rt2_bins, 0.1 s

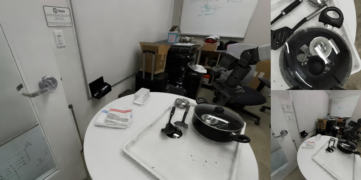R 416 -159 207, 26 -10 -96, -34 -94 0, 71. Camera 346 590 579, 62 -64 -46, -71 -70 1

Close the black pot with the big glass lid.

0 124 129 131 128 129 128 12
